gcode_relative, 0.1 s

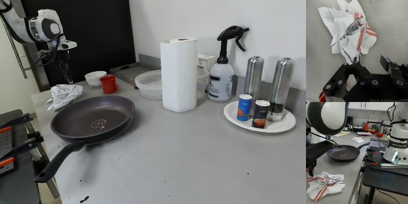R 430 374 91, 1 0 -100, -2 100 0, 55. Camera 258 -671 384, 50 74 -44, 80 -59 -8

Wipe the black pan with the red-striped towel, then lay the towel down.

G91 G1 X0.0 Y0.1 Z18.6 A0.0 B0.0 C-0.1 S88.0
